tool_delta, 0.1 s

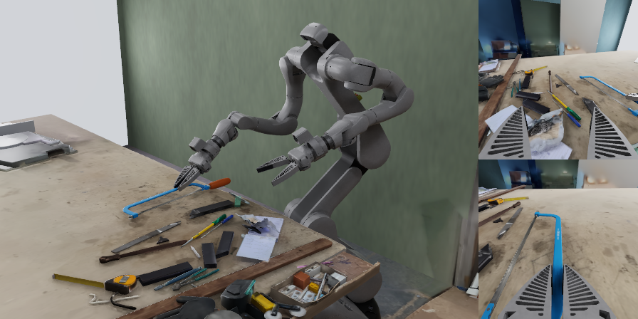R -248 796 1854, -59 55 -59, -70 1 71, 19. L 98 652 1613, -86 39 -33, -36 0 93, 119. Camera 835, 0 34 94, 100 0 0

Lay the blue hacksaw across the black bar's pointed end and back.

R493503504500500500481 L500500500500500500499
